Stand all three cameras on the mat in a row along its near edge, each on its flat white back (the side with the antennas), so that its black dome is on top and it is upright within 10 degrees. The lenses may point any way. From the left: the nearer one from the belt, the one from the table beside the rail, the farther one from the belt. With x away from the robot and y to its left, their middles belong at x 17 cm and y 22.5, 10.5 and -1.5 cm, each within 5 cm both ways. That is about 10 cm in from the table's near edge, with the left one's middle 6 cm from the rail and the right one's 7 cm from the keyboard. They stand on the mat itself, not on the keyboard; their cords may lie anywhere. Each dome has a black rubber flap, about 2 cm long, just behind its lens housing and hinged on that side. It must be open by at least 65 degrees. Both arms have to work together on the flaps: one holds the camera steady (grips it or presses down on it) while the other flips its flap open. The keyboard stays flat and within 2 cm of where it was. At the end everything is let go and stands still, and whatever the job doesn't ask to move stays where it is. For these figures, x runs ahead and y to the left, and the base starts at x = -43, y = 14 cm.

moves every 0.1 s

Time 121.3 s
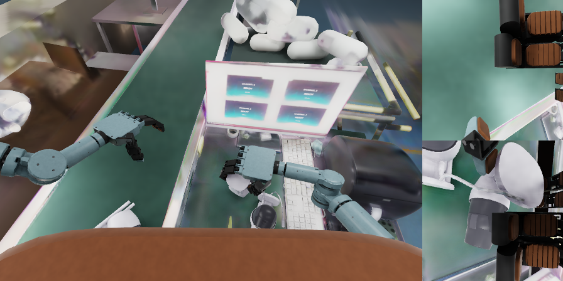C552 R526662331503600502575499434068e598622259 L442639352504598482515517597122e364559294 E500552

R500503500
hold
R500500500
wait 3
R499501499
R499501498501500499490
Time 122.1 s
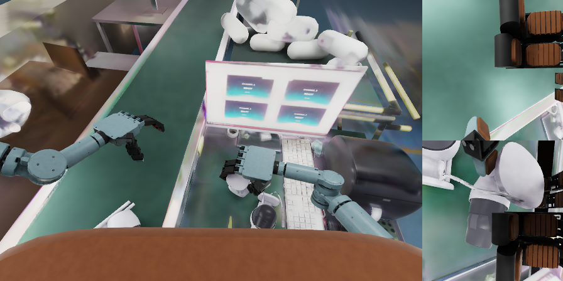C552 R526662331503600502575499434066e598622259 L442639352504598482515517597122e364559294 E500552

R499500498502500499490
R498500498502500499490
R498500498502500499490
R499500498502500499490
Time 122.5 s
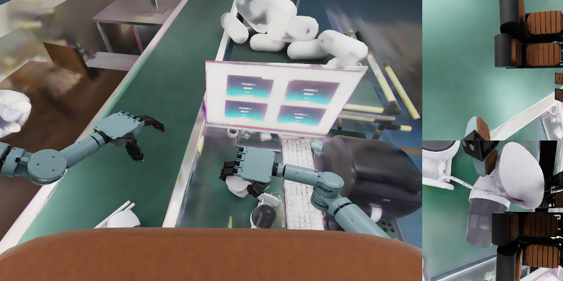C552 R526662330505600505575500433066e598623257 L442639352504598482515517597122e364559294 E500552

R499501498502500499490
R499501498502500499490
R498500498501500498490
R498500498501500498490
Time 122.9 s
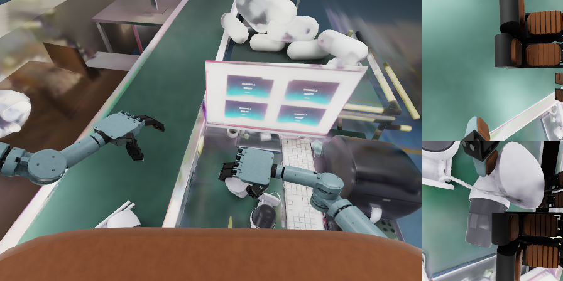C552 R525662330507599508575500433066e598623255 L442639352504598482515517597122e364559294 E500552

R499501498502500499490
R499501498502500499490
R498501497502500499490
R498501498
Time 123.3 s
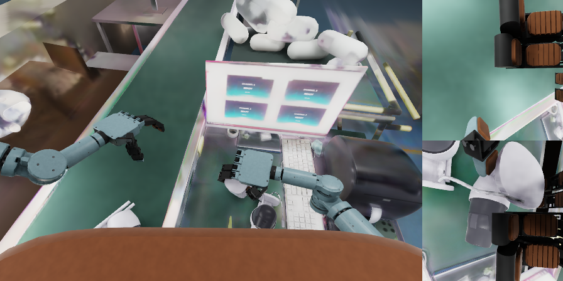C552 R525663329508599510575501433066e597624254 L442639352504598482515517597122e364559294 E500552

R499500498501500499490
R499500498502500498490
R498501498
R498501498502500499490
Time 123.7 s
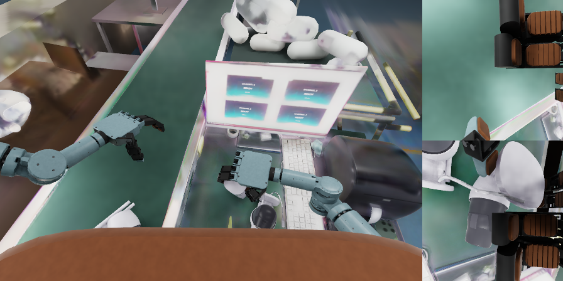C552 R524663328510599513574501433065e597624252 L442639352504598482515517597122e364559294 E500552

R499501498
R499501497502500499490
R499500498
R498501498501499499490
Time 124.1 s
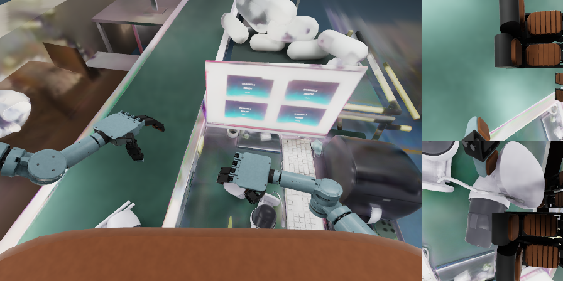C552 R524663327512598515575501433065e597624251 L442639352504598482515517597122e364559294 E500552

R498501498502499499490
R498500498502500499490
R499501498502500499490
R499501498502500498490
